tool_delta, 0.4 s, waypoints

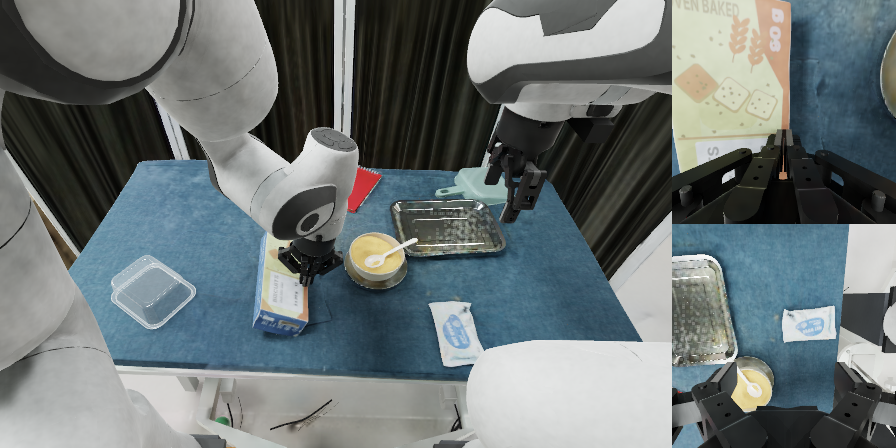R 263 393 455, 0 100 -2, -3 -2 -100, 85. L -44 629 475, -15 99 -1, 99 15 6, 1. Camera 686, 2 71 71, 100 -2 0

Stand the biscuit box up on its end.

L500513509515499499499
